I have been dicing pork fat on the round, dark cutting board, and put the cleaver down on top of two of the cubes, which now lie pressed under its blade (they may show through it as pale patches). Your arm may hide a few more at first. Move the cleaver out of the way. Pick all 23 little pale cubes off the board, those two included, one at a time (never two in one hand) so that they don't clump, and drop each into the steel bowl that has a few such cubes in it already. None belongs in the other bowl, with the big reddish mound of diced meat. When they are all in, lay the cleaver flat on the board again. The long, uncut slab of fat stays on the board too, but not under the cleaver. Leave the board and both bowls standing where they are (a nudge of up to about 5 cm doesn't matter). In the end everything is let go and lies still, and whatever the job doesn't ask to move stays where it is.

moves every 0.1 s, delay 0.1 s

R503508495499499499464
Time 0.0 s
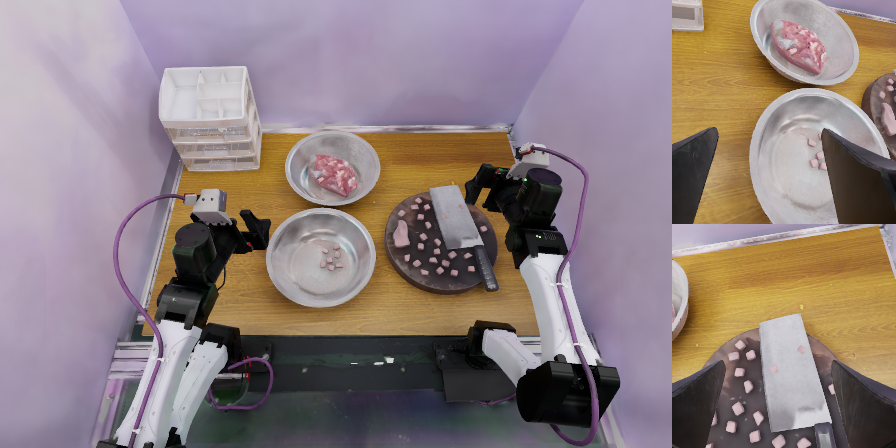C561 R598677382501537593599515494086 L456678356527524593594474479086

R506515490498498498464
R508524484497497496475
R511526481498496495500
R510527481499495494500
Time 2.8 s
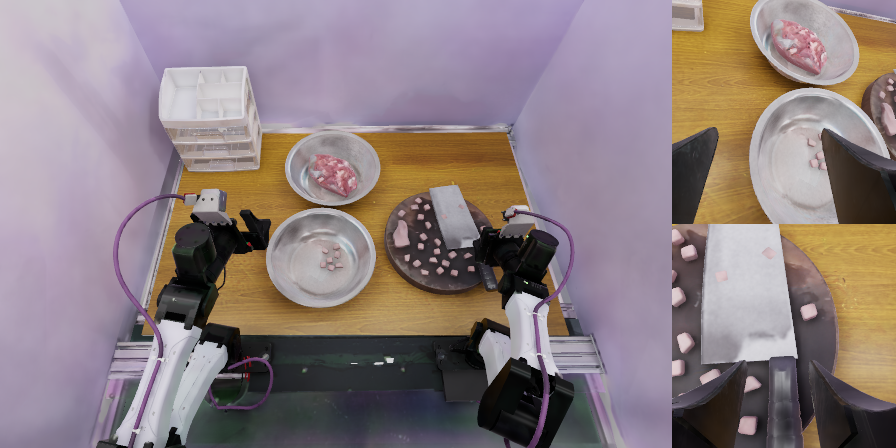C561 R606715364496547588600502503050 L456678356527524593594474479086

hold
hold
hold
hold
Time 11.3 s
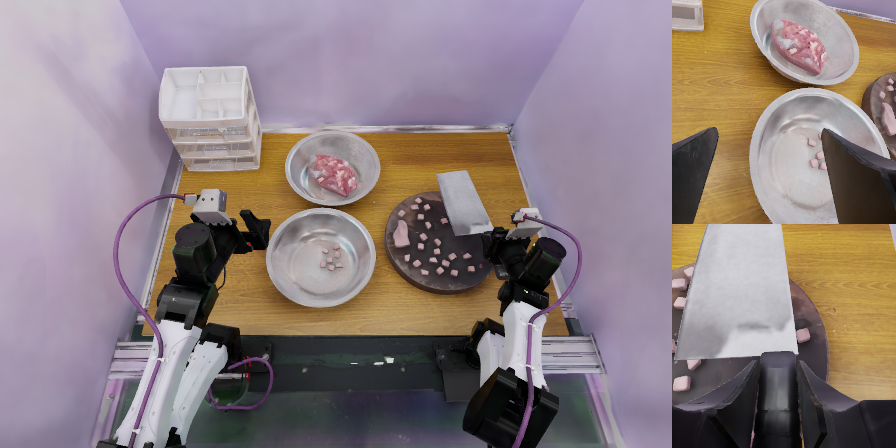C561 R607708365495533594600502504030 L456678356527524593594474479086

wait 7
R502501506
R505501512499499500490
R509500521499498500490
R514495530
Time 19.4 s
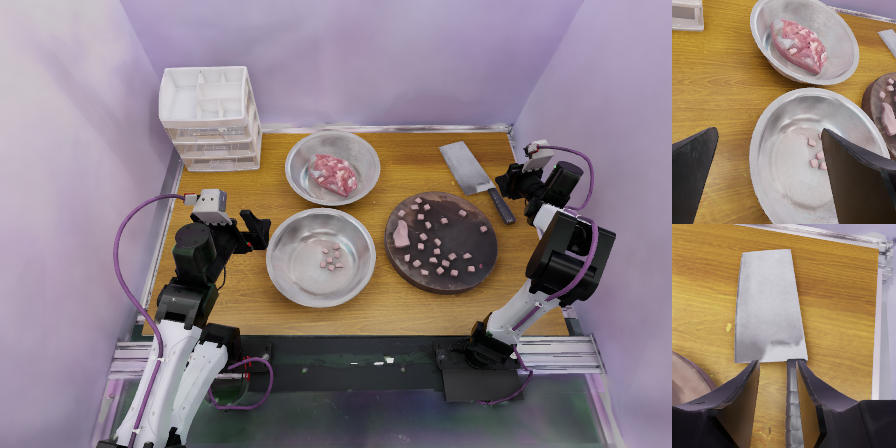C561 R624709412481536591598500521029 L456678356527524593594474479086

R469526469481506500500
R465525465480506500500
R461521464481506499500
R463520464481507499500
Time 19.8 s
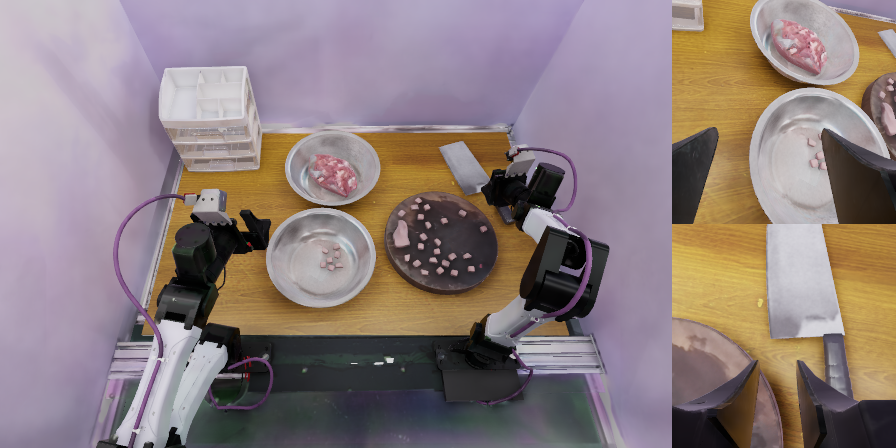C561 R613711405482548586598501520029 L456678356527524593594474479086

R465523463479508500500
R465526462478509500500
R466527460478509500500
R466528459478509500500
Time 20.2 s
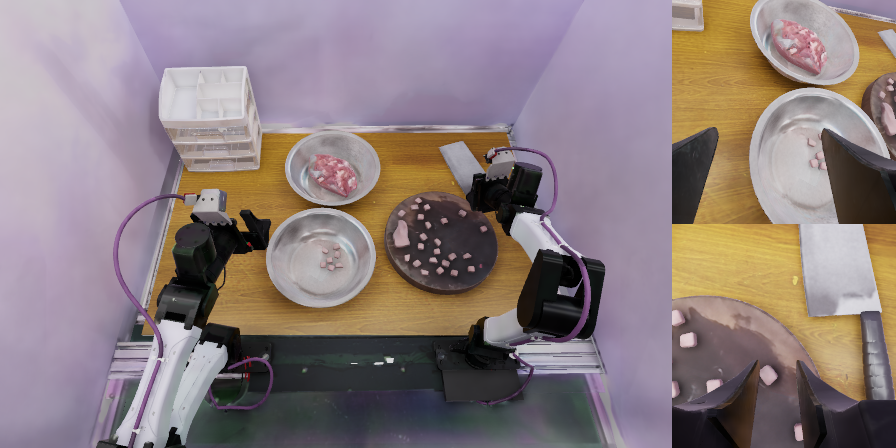C561 R601711398485558580598500518029 L456678356527524593594474479086

R468527458478510500500
R469526459478510499500
R469526459478510498500
R470525459478510498500
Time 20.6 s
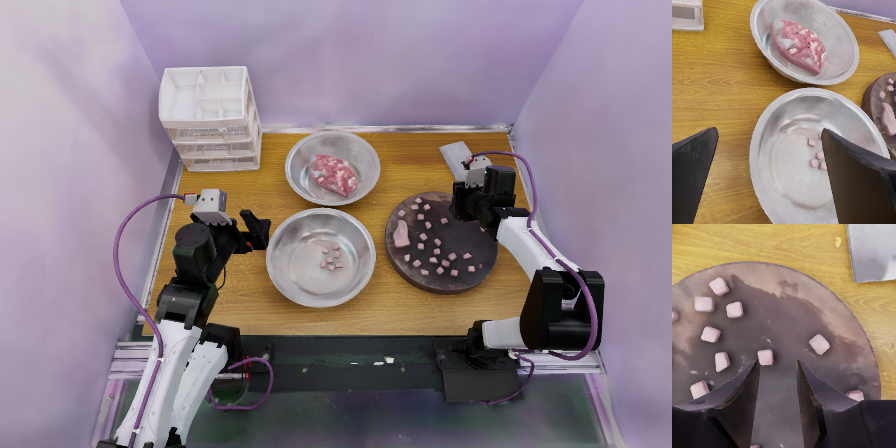C561 R588714388487569571599502516029 L456678356527524593594474479086

R471522461479511497500
R472517463481511497500
R472512466483511496500
R471509469484511496500
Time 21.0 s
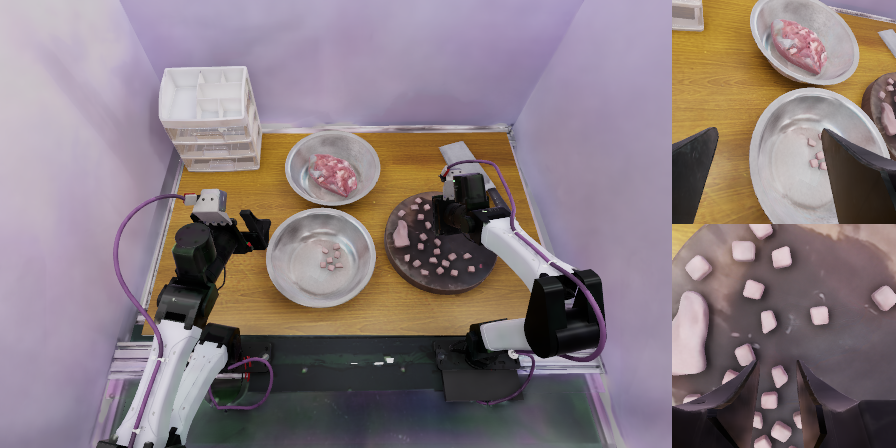C561 R578719378490580559599503514029 L456678356527524593594474479086

R472510470484511495500
R484511478487511495500
R487514478487511495500
R490514479488510495500
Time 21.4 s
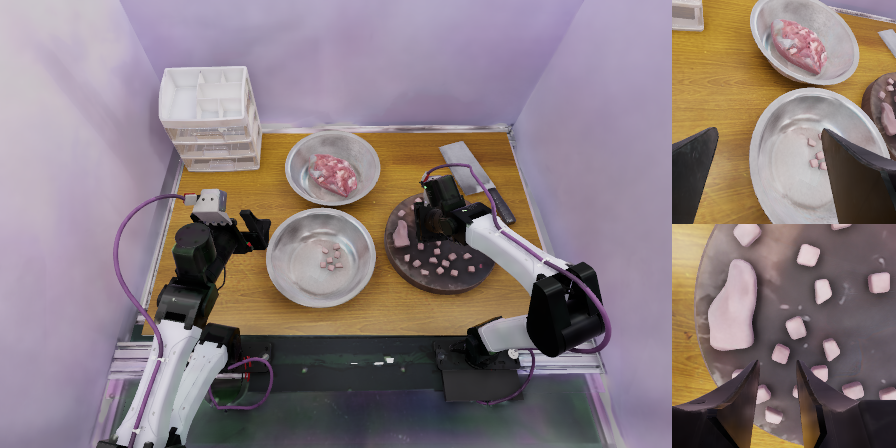C561 R566720370492587549599503512029 L456678356527524593594474479086

R487512481489509495500
R489510486491507495500
R493511488494507495500
R496511490496506495500
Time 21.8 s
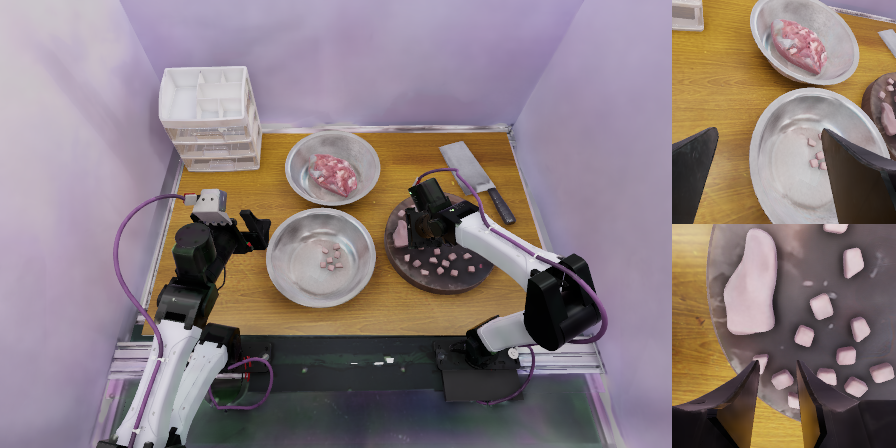C561 R561722365494591542600503508029 L456678356527524593594474479086

R496511490497505495500
R497512490497505495500
R499513490497505495500
R499513490497505494500
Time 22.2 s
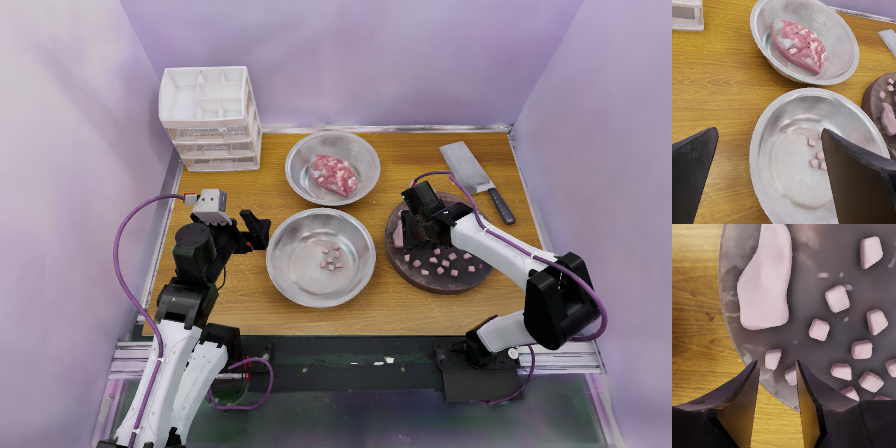C561 R558722363495591541600503506029 L456678356527524593594474479086

R500515490497504494500
R500516489497504494500
R503516491496504494500
R506516492496504494500
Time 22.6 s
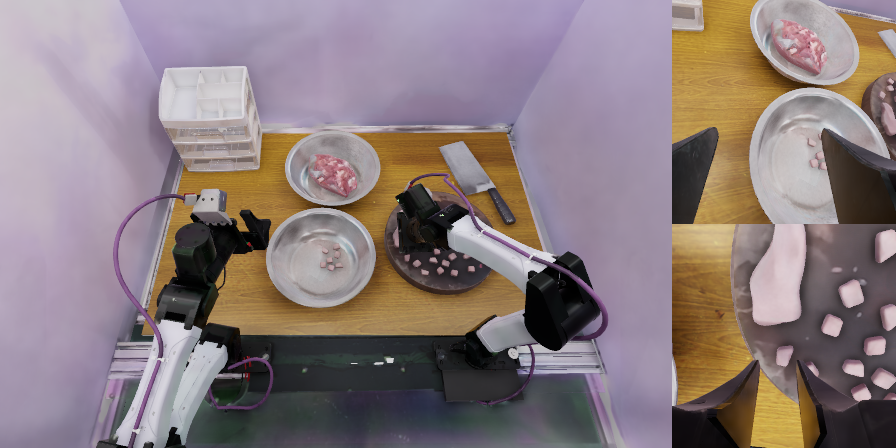C561 R555722362494591542600504506029 L456678356527524593594474479086

R508516493496504494500
R508515494496504494500
R508515494497503494500
R508515494497503493500
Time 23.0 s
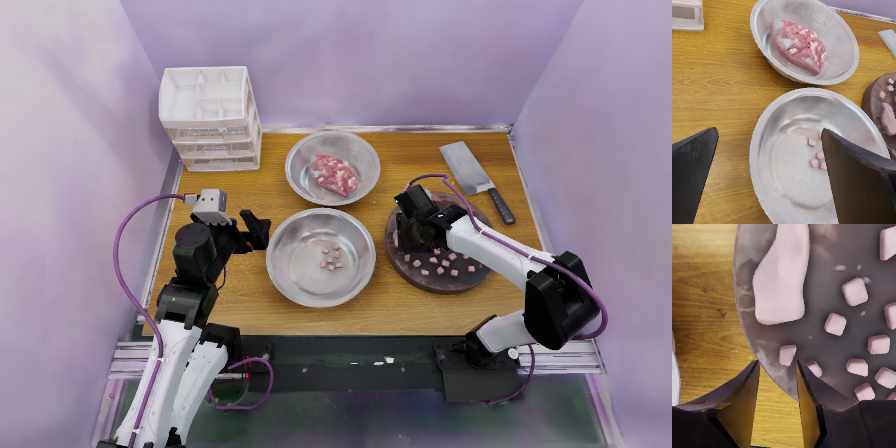C561 R555722361495591541600504505029 L456678356527524593594474479086

R508513494497503494500
R506509495497502496500
R504504496498501498500
R503502497
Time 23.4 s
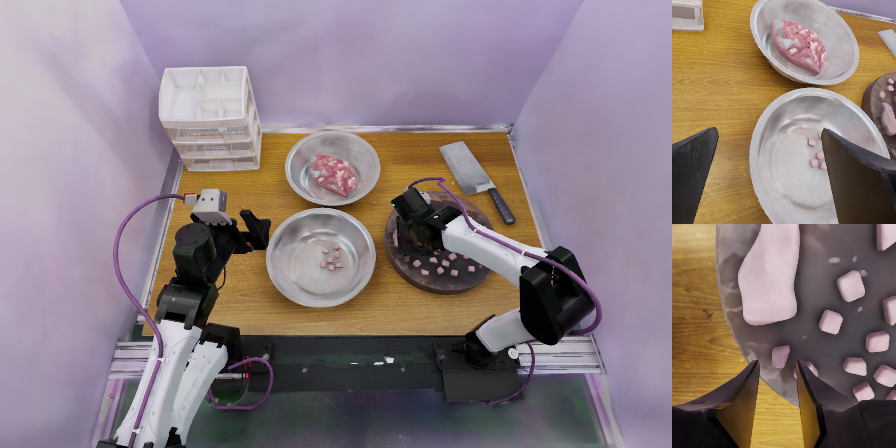C561 R556725360500592539600499503029 L456678356527524593594474479086

R502501498
hold
hold
hold
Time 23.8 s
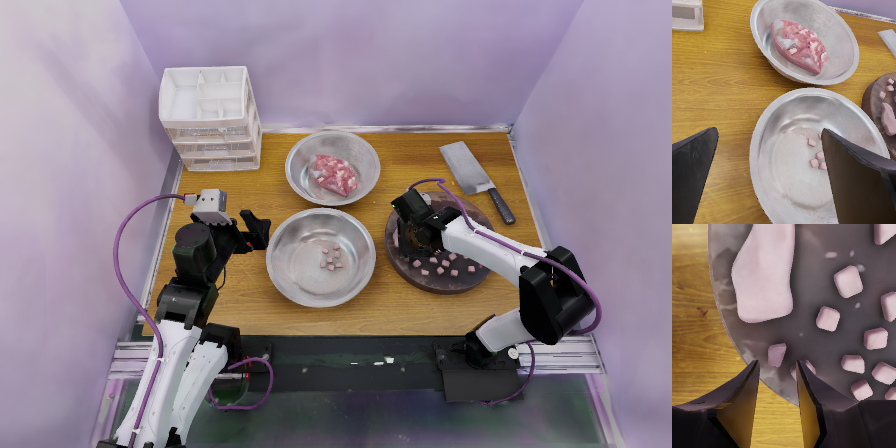C561 R557726359501592538600498502029 L456678356527524593594474479086

hold
R499502500501501500500
R498505500501503500500
R498509500
R497510501
R496511503
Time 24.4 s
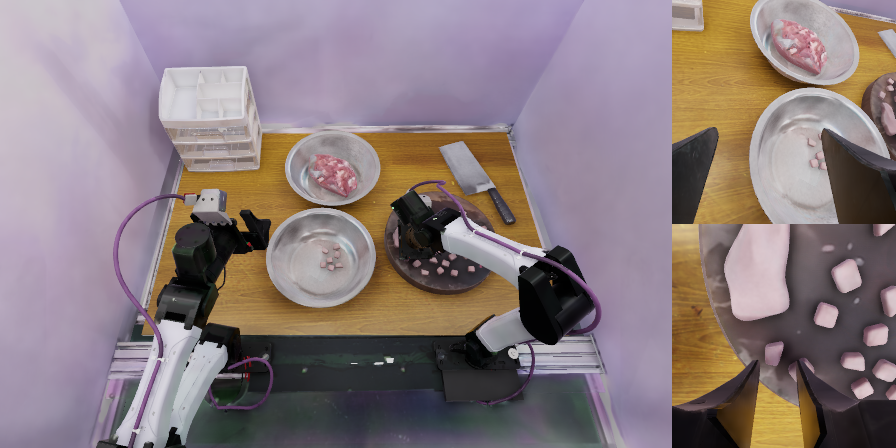C561 R558727359502593538600497501029 L456678356527524593594474479086

R495510505
R495509506
R494509506503500502500
R495507506
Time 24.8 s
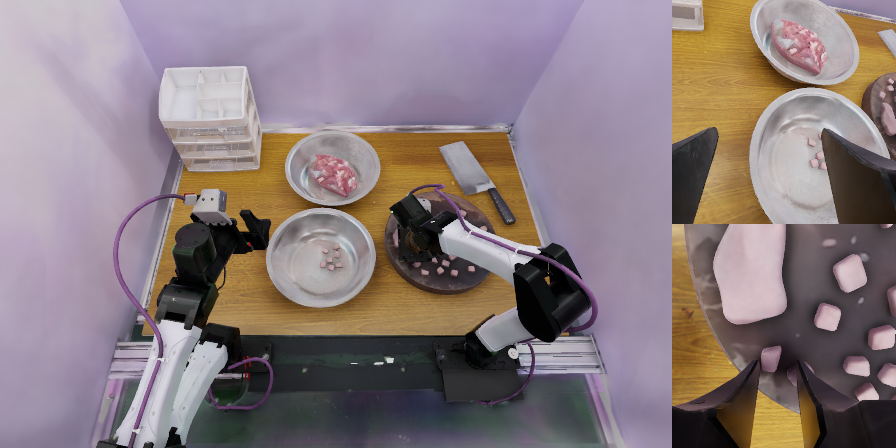C561 R558730358503593537600497500029 L456678356527524593594474479086

R495506504
R495504504
R495504504
R495504504
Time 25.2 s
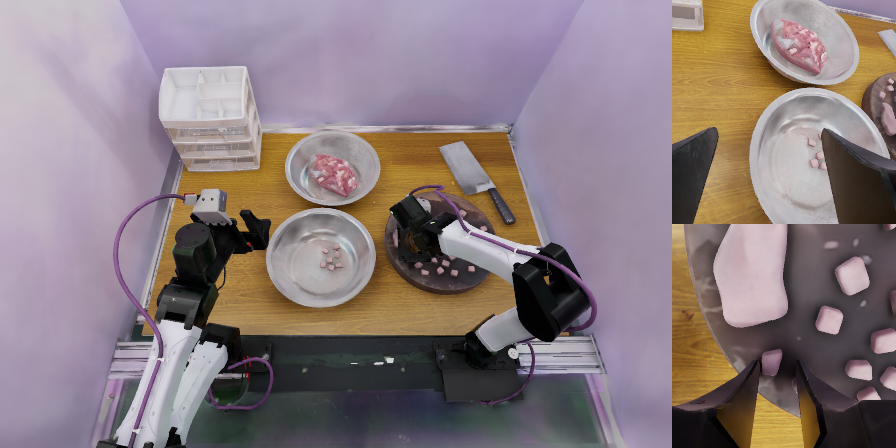C561 R558731358503593537600497500029 L456678356527524593594474479086

R495504504
R495504504
R495504504
R495504504
R495504504
R495504504
R495504504
R495504504
R495501505
R495498506
R495498506502500501471
R495498506502500501471
R496498506501500501482
R495498506502500501495
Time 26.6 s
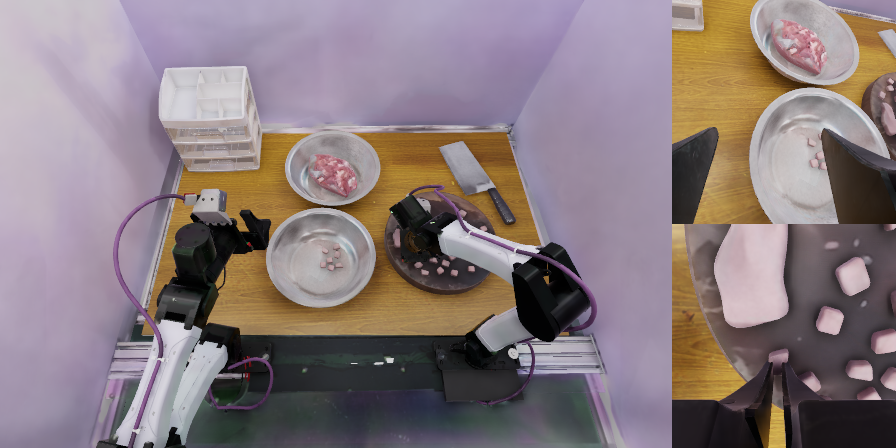C561 R558731358503593537600497500006 L456678356527524593594474479086

R495498506502500501495
R496498506502500501495
R494490505502497501495
R493481505502494501495
R486467503502492502495
R480455500502489502495
